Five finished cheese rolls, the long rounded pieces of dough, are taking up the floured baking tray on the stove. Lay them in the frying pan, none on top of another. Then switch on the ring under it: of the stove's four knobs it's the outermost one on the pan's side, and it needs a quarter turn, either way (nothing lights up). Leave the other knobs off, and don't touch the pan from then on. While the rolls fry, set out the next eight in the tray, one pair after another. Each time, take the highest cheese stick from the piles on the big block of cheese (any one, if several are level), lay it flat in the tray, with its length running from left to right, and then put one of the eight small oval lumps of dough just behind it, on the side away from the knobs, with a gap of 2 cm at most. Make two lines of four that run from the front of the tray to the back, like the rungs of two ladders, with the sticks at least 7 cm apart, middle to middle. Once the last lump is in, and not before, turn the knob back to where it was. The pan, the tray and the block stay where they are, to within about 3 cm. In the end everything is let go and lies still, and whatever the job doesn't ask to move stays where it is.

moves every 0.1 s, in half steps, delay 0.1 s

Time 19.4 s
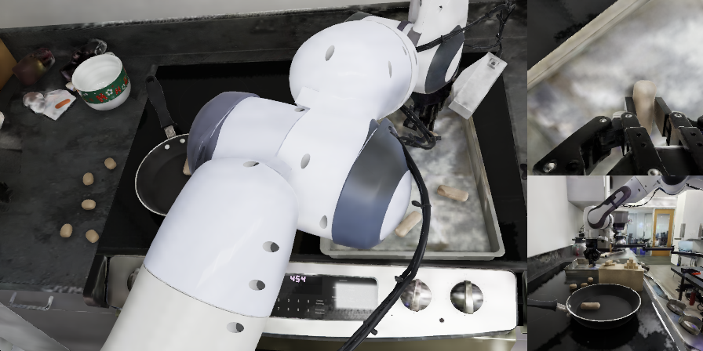C553 R543716424500600500438500421016e490602328

R502496499500500500484
R501496496500500500484
R500496494498500501484
R498482494
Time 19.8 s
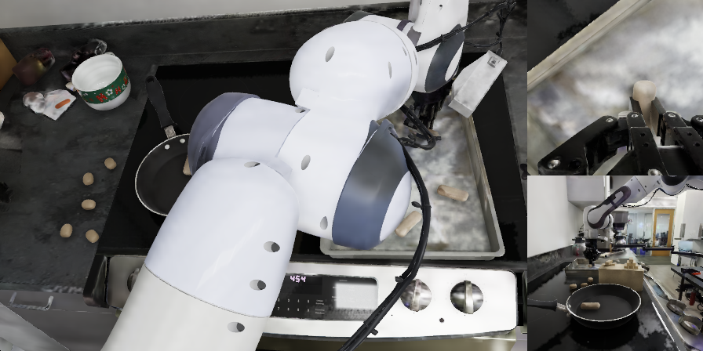C553 R544715425500600500438500421015e490602328

R496466493
R468438488498504501490
R438416484498506501490
R389404472496512501490
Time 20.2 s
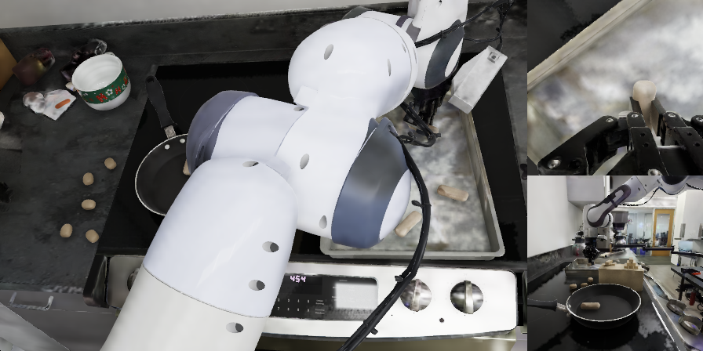C553 R543712426500600501439501421015e489600328

R353402461496518499490
R325408452496522499490
R317418444496524499490
R319426435498528499490
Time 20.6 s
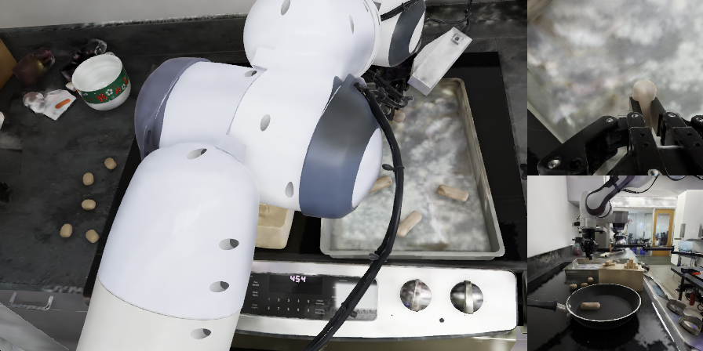C553 R524700428499600501435500424015e481585326

R324430431498530499490
R328432432499532498490
R331430434499534498490
R331434436501536498490
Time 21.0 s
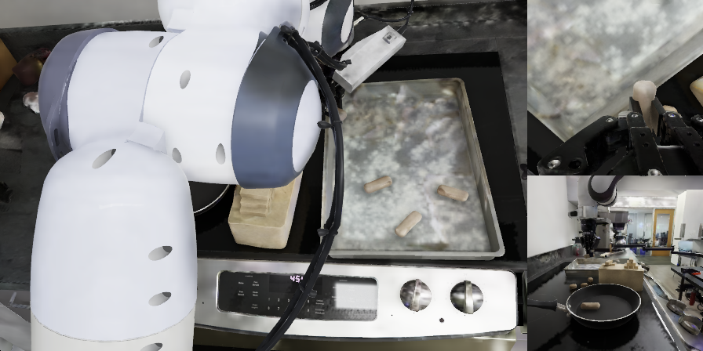C553 R494690424499600499426499433015e468569322

R332438438501536498490
R333450439502536499490
R333460441502536499490
R336484445502534499490
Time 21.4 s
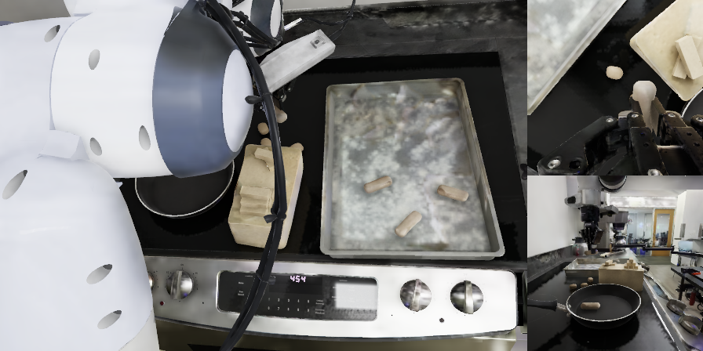C553 R470683420500600499418499442015e459561317

R338504446502534499490
R360534451502530499490
R383556457502528499490
R418576464501526498490
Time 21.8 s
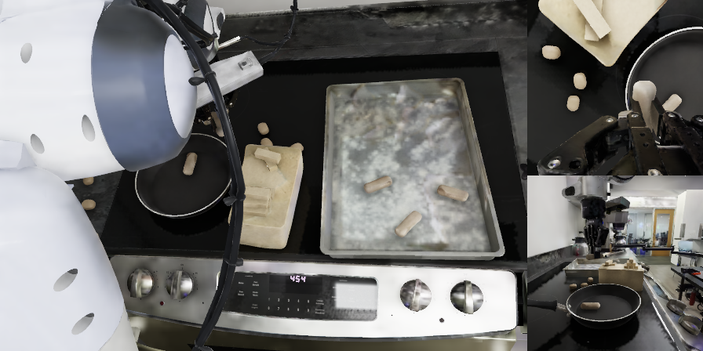C553 R444684416499600498412499453015e450558315

R443592472503524497490
R468606480503522497490
R482616486503520497490
R498604492501516498490
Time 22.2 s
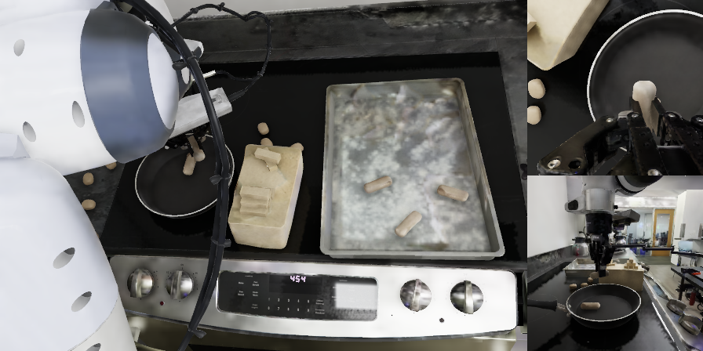C553 R432699412499600499408498461015e446562319

R506588498501514498490
R512562505503512497490
R511542511503510495490
R511526511503508495490
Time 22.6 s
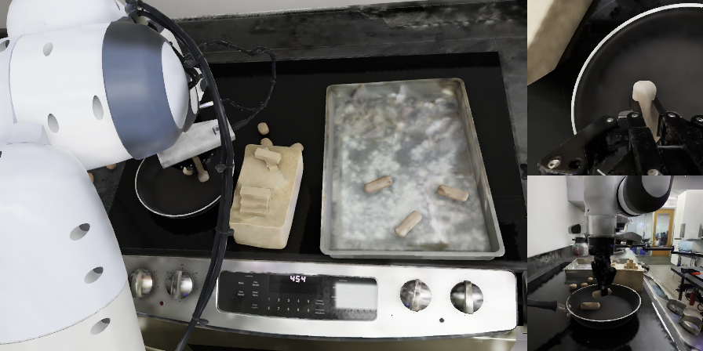C553 R431710412498600498407498463015e445568324

R508518508503508495490
R508512500503508497490
R509508494503508497490
R508504492503508495490
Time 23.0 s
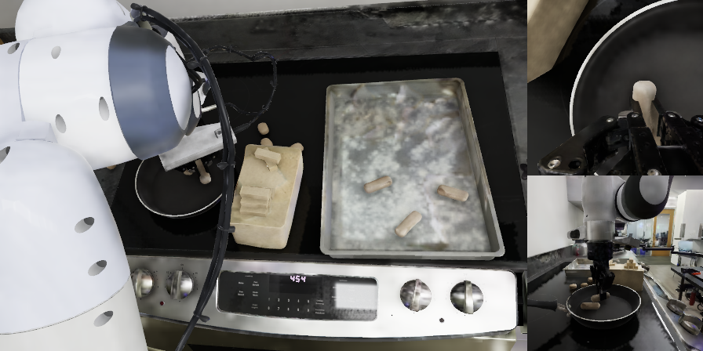C553 R431713412498600498407498464015e445570326

R508502492503508495490
R508500492503508495490
R511500493503508497490
R512500492503508497490
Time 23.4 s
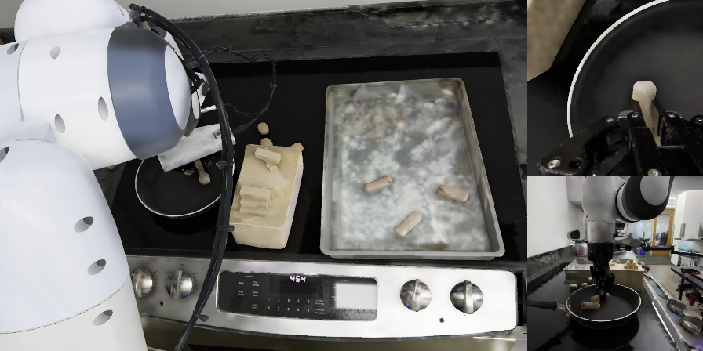C553 R431713413498600499407498464015e445570326

R512502492503508497490
R510502489501506498490
R505500488
R502496491
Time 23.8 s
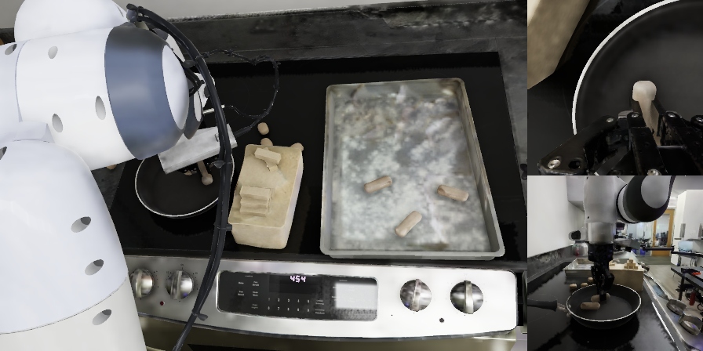C553 R432714412499600500406499466015e444570326

R501494496
R501492498
R501492498
R501492498
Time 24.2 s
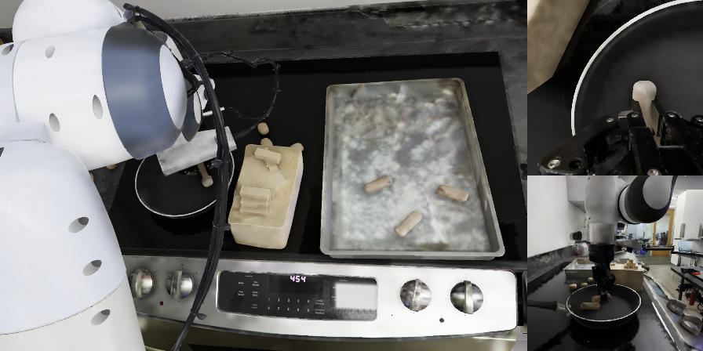C553 R432714412500600500406500467015e444570326

R501496498
hold
hold
hold
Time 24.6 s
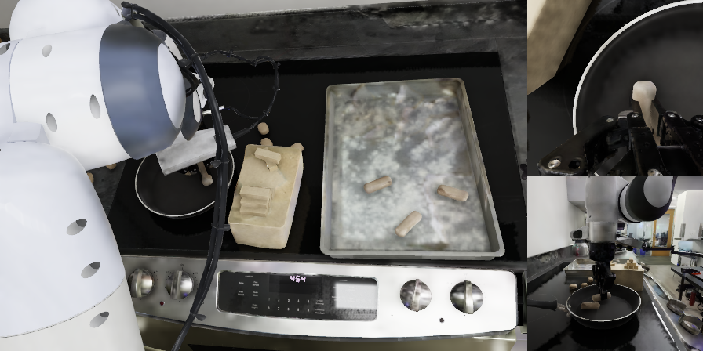C553 R432713411500600500406500467015e444569325

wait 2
R500500500500500500514
R500500500500500500513
R500482500500500500513
R500466500500500500506
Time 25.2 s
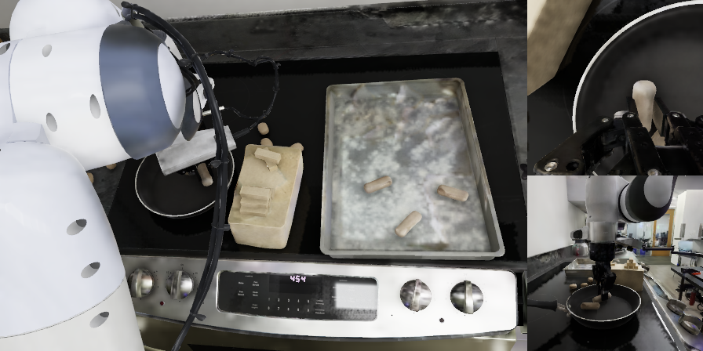C553 R432713412500600500406500467028e444569324

R506422498500506500518
R508386492498512499518
R528352480496522499518
R546332469496530501511
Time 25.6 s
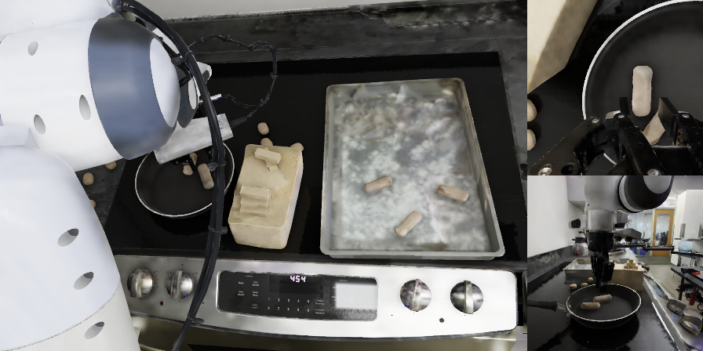C553 R433703413501600501405501470040e445564321

R578346452497538503500
R603370437497544505500
R631420423497550505500
R644460418497552505500
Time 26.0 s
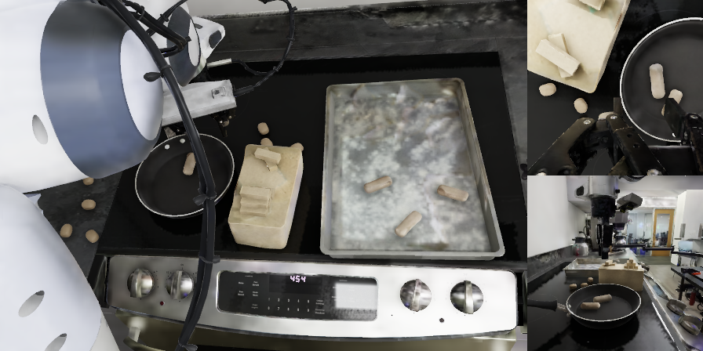C553 R449679408503600501401503490046e448552307

R647500417498556507500
R644526420500556506500
R640544429502558506500
R639556438503558505500
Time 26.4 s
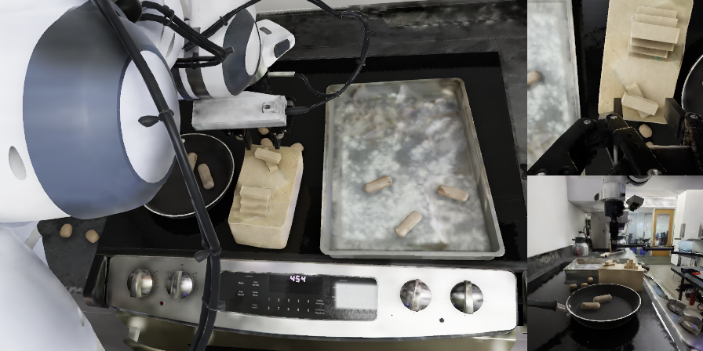C553 R472679397502600498401503515046e453548301

R638562442505556505500
R639566448505556505500
R643572453505554503500
R646574457505552503500
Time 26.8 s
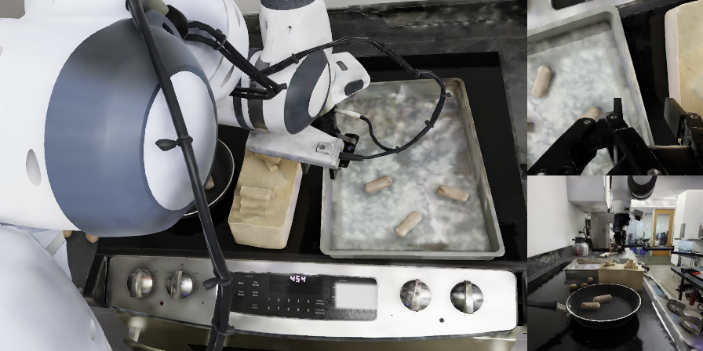C553 R498688384501600498411502545046e460549301

R639576463504546501500
R632576467502540501500
R608568479502530501500
R590562495504524501500
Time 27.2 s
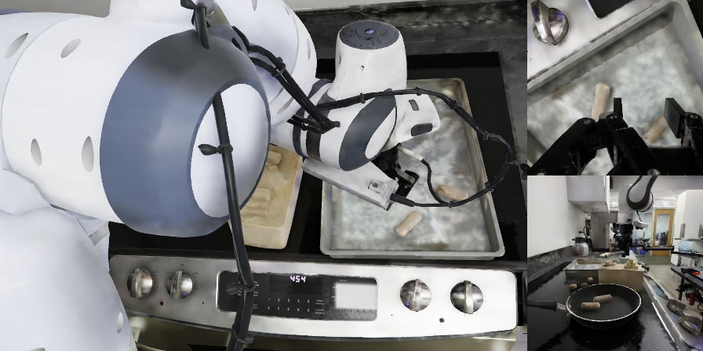C553 R518698374501600498423502563046e467553305

R567556511504516501500
R553556519505510503500
R538556527505506503500
R529560530
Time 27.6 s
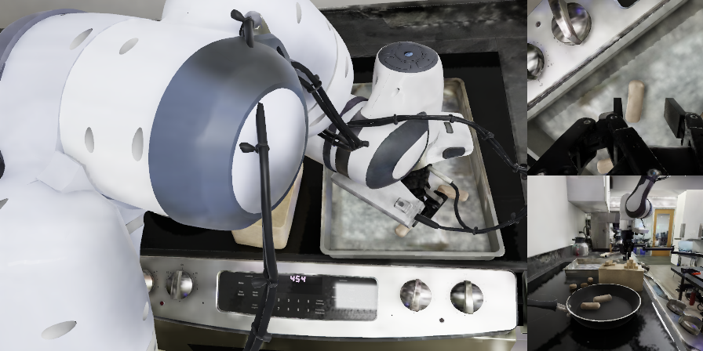C553 R526704371501600498428502570046e471557309

R518552530
R512546530
R507530525
R505516519505498503500
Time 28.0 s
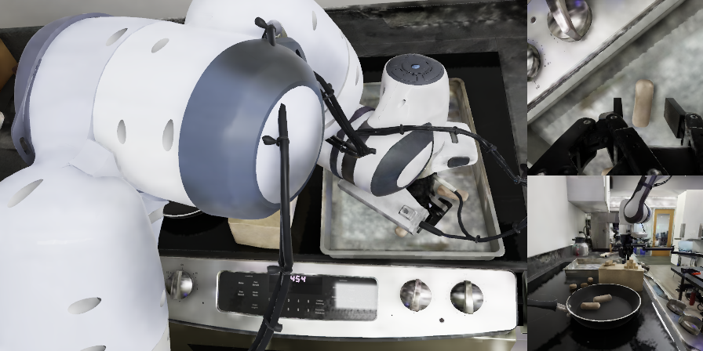C553 R527709372501600497429503570046e473560312

R505510517505498503500
R507508517505498503500
R507508517505498503500
R507508517505498503500
R507508517505498503500
R507508519505498503500
R505508517
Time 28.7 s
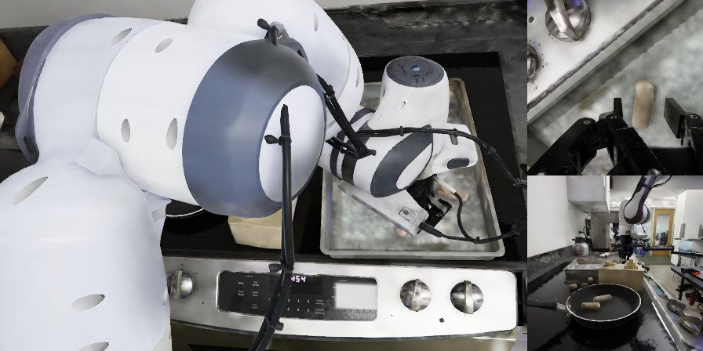C553 R527709372500600498429502570046e473561312

R504510515
R503510510
R502508506
hold
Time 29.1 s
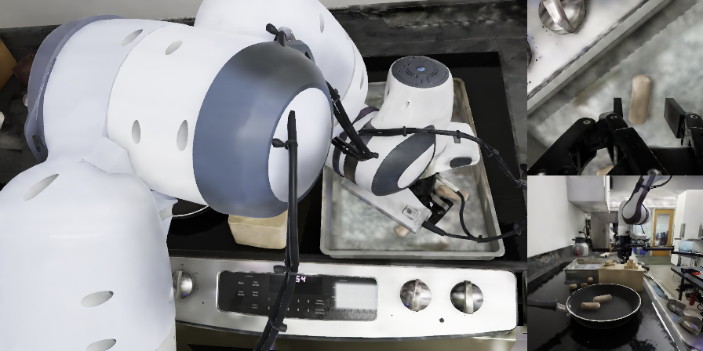C553 R527710374500600499428500570046e474562313

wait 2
R499496498
R499496498
R499496498
R499496498
R499496498
R499496498
R499496498
R499496498
R499496498
R499496498
R499496498
R499496496
R499498496
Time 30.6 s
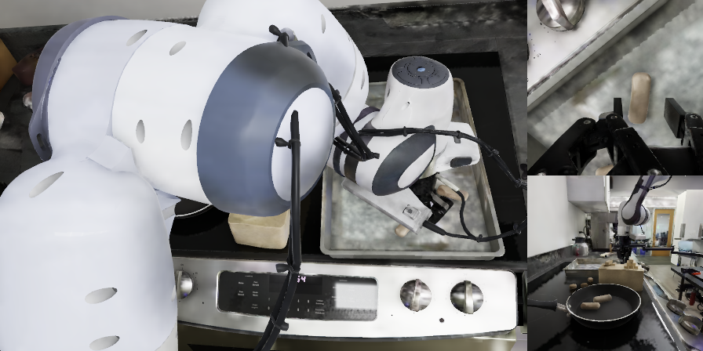C553 R528710375500600500428500570046e474562313

R499500496
R497500497
R497500495
R497514497500506500500
R497528497500514500500
R498534499500514500500
R501536502499512498500
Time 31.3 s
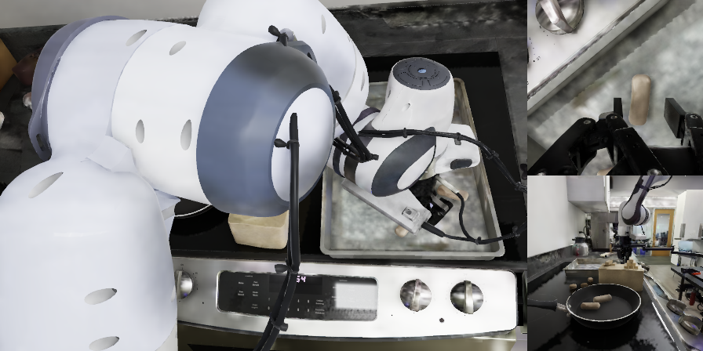C553 R527711374499600500430499572046e474562314

R503532503499508498500
R502524506501506498500
R503518510501506498500
R503516510
